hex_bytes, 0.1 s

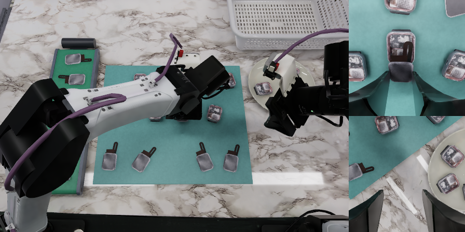R 239 593 267, -52 78 35, 57 1 82, 59. L 29 672 307, 1 88 48, 100 -1 -1, 34. Camera 704, 1 92 40, 100 -1 0

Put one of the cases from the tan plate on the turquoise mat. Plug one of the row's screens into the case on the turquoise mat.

8008008008008008005377EB7FA81F8107E780ABCD
